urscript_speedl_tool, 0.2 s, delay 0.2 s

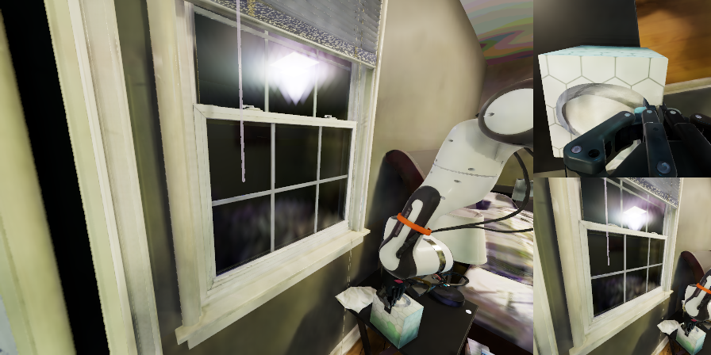R 436 589 560, -1 100 -1, -92 -1 -40, 7. Camera 706, 0 20 98, 100 0 0

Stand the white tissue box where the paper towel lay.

speedl(in_tool([0.002, 0.000, -0.004, 0.00, 0.00, 0.00]), a=5)
rq_move(255)
